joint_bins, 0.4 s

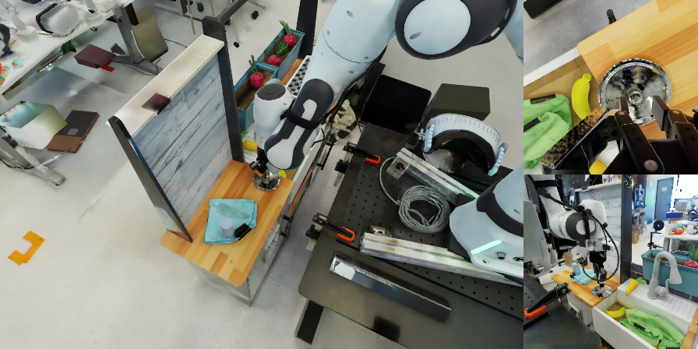R joints 0 53 -1 -112 1 166 24, 567 -4 50, 0 0 -100, 42 91 0, 29. Camera 323 494 854, 27 -49 -83, -88 -48 0

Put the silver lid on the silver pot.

127 140 128 138 128 130 128 86
